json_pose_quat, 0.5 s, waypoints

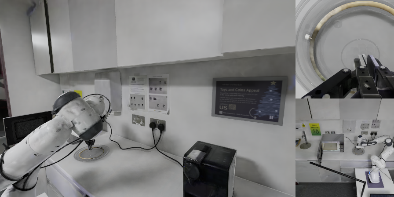R 229 -448 50, -1 -9 -100, 100 0 -1, 10. Camera -759 83 554, 63 -77 -13, -78 -63 -1
{"arm": {"position": [0.229, -0.448, 0.050], "rotation": [0.029, 0.707, 0.706, -0.037], "gripper": 0.010}}

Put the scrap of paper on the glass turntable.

{"arm": {"position": [0.229, -0.454, 0.029], "rotation": [0.035, 0.703, 0.709, -0.035], "gripper": 0.024}}
